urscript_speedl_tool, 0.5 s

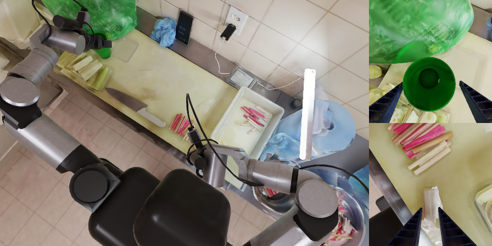R 61 923 113, -15 94 30, 89 0 45, 31. L -385 844 586, 5 82 57, 100 0 -9, 102. Camera 962, 0 97 25, 100 0 0

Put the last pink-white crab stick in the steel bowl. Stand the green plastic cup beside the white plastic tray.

speedl(in_tool([-0.004, -0.001, 0.008, -0.01, 0.00, 0.00]), a=5) # right
rq_move(200) # right
speedl(in_tool([-0.001, -0.001, 0.015, -0.02, 0.00, 0.01]), a=5) # left
rq_move(24) # left
